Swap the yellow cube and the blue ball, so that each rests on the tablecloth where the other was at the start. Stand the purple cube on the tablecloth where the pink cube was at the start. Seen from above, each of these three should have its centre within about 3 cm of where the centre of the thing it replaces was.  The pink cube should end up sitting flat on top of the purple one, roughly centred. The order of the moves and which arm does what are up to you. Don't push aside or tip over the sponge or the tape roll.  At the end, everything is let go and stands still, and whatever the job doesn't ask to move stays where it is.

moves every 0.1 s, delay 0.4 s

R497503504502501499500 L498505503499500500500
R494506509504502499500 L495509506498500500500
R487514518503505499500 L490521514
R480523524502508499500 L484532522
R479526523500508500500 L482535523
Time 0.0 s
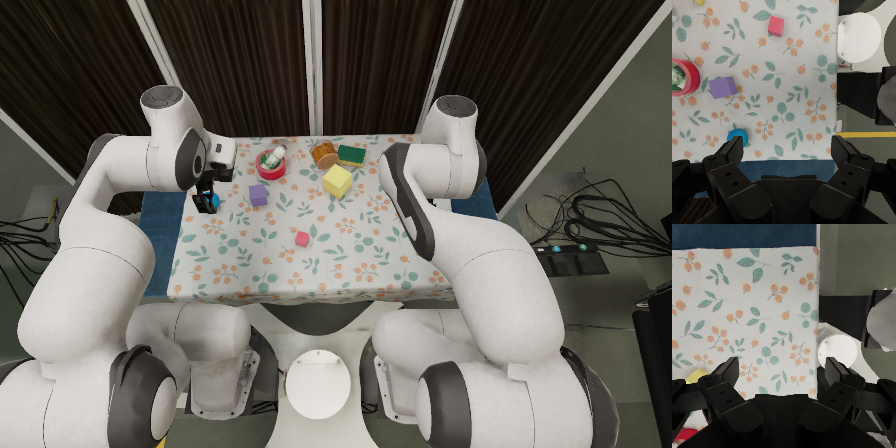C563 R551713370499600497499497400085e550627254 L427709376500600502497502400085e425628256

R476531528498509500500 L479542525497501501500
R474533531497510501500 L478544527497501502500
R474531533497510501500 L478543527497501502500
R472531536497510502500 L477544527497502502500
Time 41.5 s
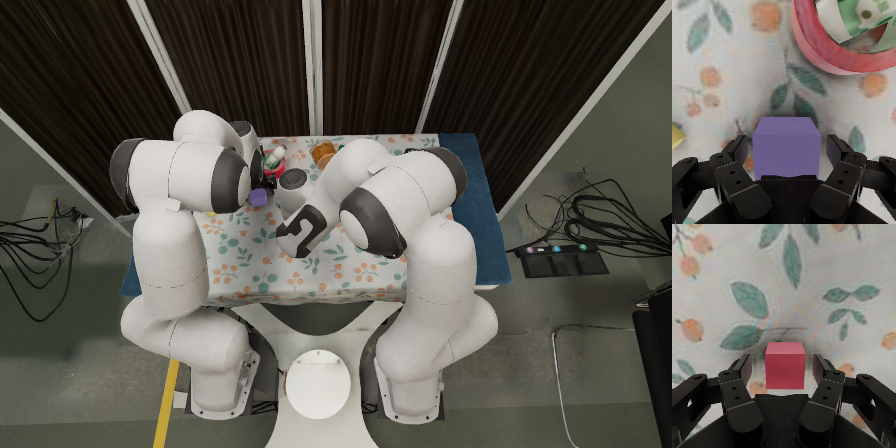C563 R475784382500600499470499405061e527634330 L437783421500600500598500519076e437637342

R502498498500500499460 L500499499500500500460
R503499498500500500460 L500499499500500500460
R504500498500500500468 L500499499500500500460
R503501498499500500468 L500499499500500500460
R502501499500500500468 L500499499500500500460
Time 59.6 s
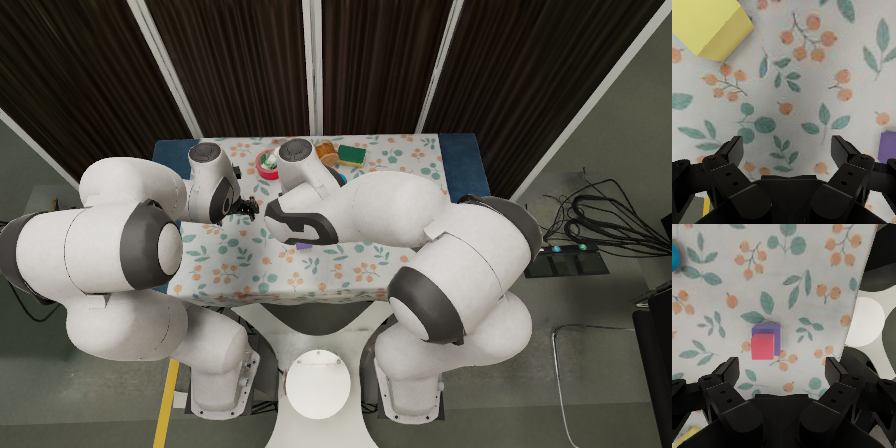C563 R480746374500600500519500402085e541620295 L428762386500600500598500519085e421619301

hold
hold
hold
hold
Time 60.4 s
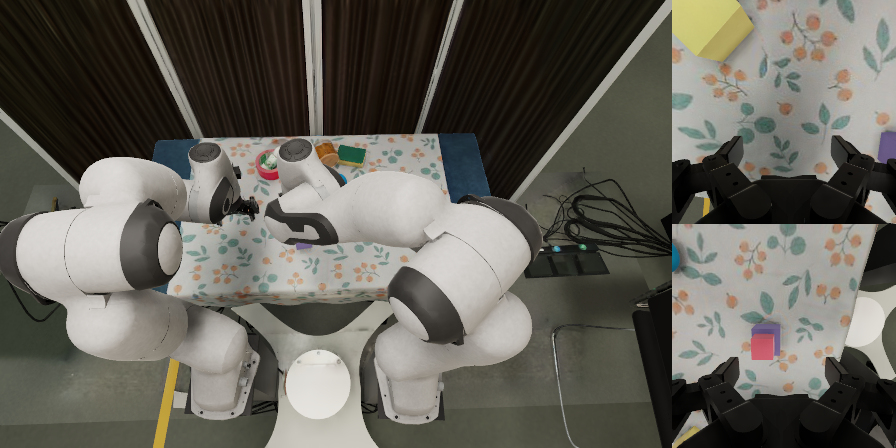C563 R480746374500600500519500402085e541620295 L428762386500600500598500519085e421619301

done
